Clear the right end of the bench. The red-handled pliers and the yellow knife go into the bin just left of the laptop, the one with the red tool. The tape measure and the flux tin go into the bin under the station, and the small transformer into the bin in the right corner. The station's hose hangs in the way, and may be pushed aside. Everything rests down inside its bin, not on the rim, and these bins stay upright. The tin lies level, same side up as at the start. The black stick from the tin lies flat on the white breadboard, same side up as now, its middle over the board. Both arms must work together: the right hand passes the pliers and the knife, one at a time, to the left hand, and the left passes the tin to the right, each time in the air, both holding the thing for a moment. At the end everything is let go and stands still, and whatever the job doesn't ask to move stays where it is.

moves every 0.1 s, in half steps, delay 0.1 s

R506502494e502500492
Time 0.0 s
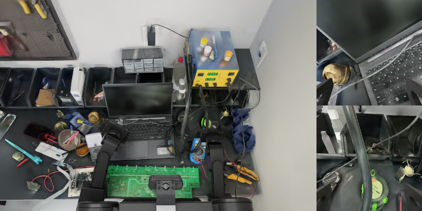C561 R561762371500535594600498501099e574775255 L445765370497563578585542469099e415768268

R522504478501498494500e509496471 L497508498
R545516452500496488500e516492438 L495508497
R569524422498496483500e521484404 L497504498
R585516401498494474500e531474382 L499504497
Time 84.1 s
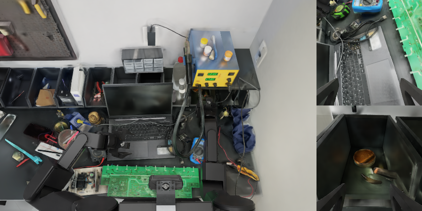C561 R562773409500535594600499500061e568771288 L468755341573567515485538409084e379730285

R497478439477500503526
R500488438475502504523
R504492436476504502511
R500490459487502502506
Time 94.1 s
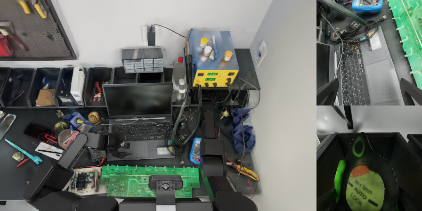C561 R560773436499529596600502500067e568757313 L468755341573567515485538409084e379730285

R497542496467498498490
R498540492469500499490
R498538487470500500490
R497540485470500500490
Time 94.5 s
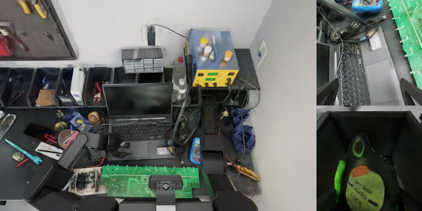C561 R560778436498549587600502501067e568754316 L468755341573567515485538409084e379730285

R499530490482500499490
R498530492487500499490
R500536488482500499490
R498536487482500499490
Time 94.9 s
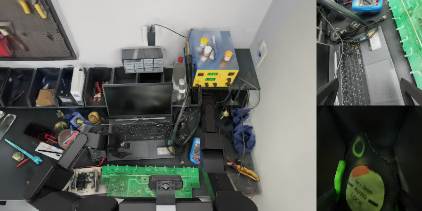C561 R560780434498558581600502501067e568753318 L468755341573567515485538409084e379730285

R498536487482500499490
R498536487482500499490
R499534490485500498490
R498528492489500499490
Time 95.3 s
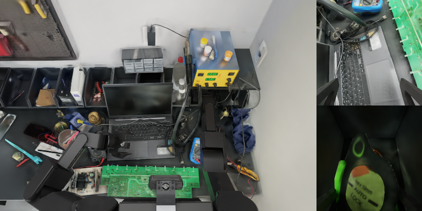C561 R559783433498565576600502501067e568752319 L468755341573567515485538409084e379730285

R498526492494500499490
R499524493
R500524491494500499490
R499526490494500499490
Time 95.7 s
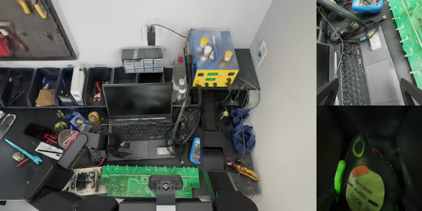C561 R559783433498566575600502501067e568752319 L468755341573567515485538409084e379730285

R498526492494500499490
R499522493
R501516494
R500508496
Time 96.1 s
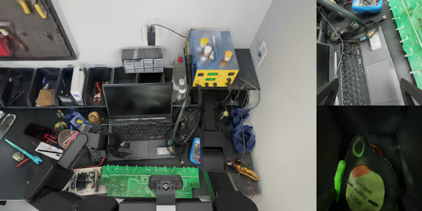C561 R560785433498567574600502501067e568752319 L468755341573567515485538409084e379730285

R499506497
R500506496
R502504497
R501504498
R499504497
R499504497
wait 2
R500500500500500500514
R500500500500500500509
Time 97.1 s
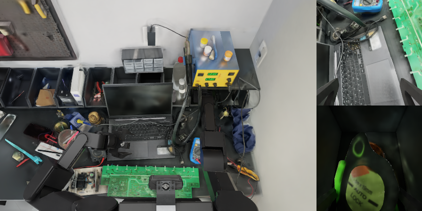C561 R560786432499568574600501501068e568752319 L468755341573567515485538409084e379730285

R500500500500500500506
hold
hold
hold
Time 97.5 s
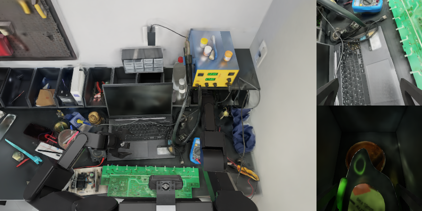C561 R560786432499568574600501501076e568752319 L468755341573567515485538409084e379730285

R501486503511500501500
R502472505521500500500
R501468498528500499500
R500470491532500500500
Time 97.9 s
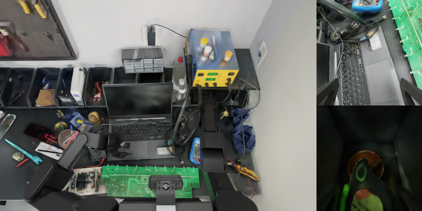C561 R560780434499559581600501501076e568753317 L468755341573567515485538409084e379730285

R501480482534500501488
R500484479533500502488
R499486477530500500488
R501486473527500501494
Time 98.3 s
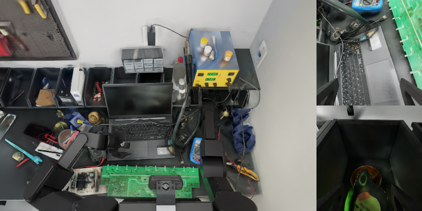C561 R560774433499536593600500501062e568759310 L468755341573567515485538409084e379730285

R500492459520500502500
R502494446511500501500
R502494439506500501500
R502490435
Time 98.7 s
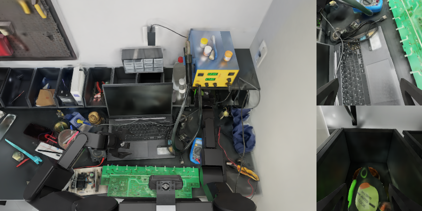C561 R560771425499524597600500501057e568765301 L468755341573567515485538409084e379730285

R502490430496500503500
R502490423489500503500
R500488452
R501486453490500501500
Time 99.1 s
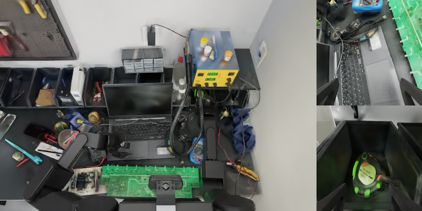C561 R560771412499529596600500501057e569770290 L468755341573567515485538409084e379730285

R502498439476500502500
R509494434476504502491
R517496441476506502491
R525494459479514504500
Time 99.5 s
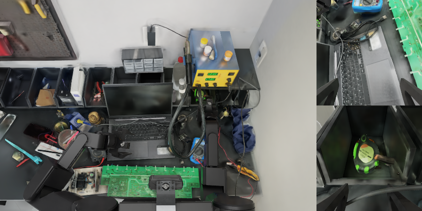C561 R562772401501547588600500499050e568772284 L468755341573567515485538409084e379730285

R534494471484524505500
R538498482488528505500
R533498491489530508500
R538500494487532507500
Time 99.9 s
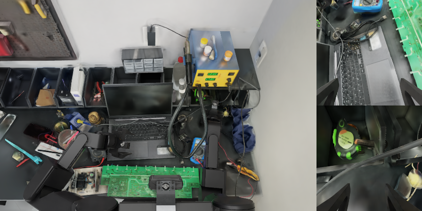C561 R570774395515559579598500481047e566773284 L468755341573567515485538409084e379730285

R537492503491530509500
R534498505492526507500
R529510502490520506500
R522526498488516505500e508494514
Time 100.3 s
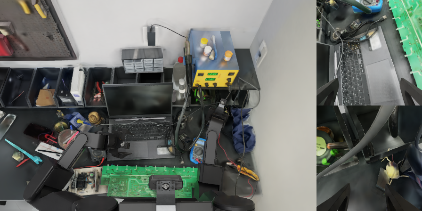C561 R579772393529564571592501461047e562772287 L468755341573567515485538409084e379730285

R516522500491514504500e512494511
R511516504493506501500
R516508504496506500500
R520510502496506500500
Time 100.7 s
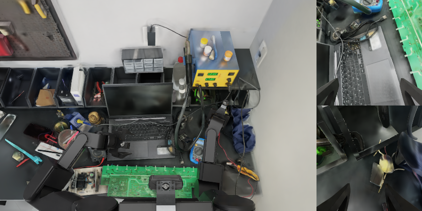C561 R582776392533569564588502452047e562771289 L468755341573567515485538409084e379730285

R517510503496506500500
R518512501496506500500
R517510503495506502500e518494508
R515508502497504501500e518494508
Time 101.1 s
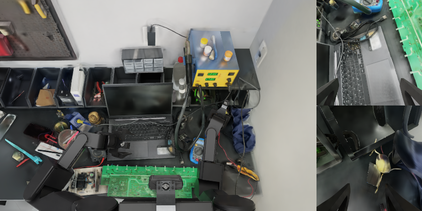C561 R584777392536570562586502449047e563771290 L468755341573567515485538409084e379730285

R510502506
R497504505
R495504504
R495504504
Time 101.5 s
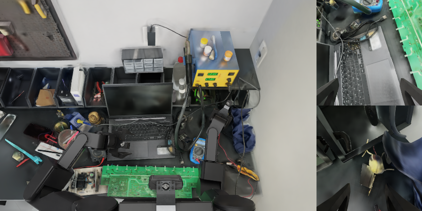C561 R586778391537571560585501447047e565771290 L468755341573567515485538409084e379730285

R498502503
hold
hold
hold
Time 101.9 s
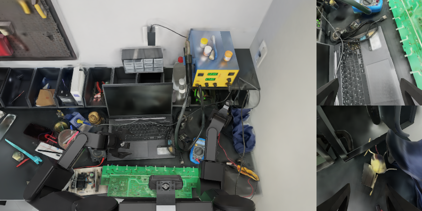C561 R586778392536571560585501447047e565771290 L468755341573567515485538409084e379730285

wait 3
R503512506
R506522510
R507534508
R507540504
R505540503
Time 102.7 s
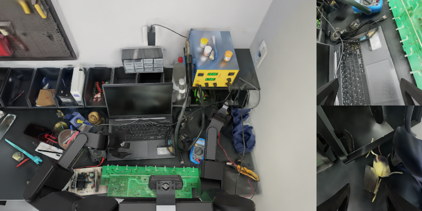C561 R586782394536570561586501448047e565770291 L468755341573567515485538409084e379730285

R504534500
R505530498
R506524497
R506522497e510500499
